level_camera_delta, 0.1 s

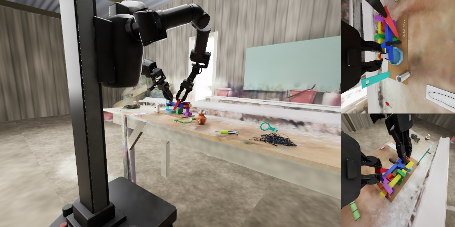R 61 137 1265, -42 86 29, 88 46 -10, 18. L 0 148 1398, 41 85 33, -64 1 77, 25. Camera 258, 0 18 98, 100 0 0

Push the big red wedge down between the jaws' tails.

R517499515503502496485 L500500500500500500484
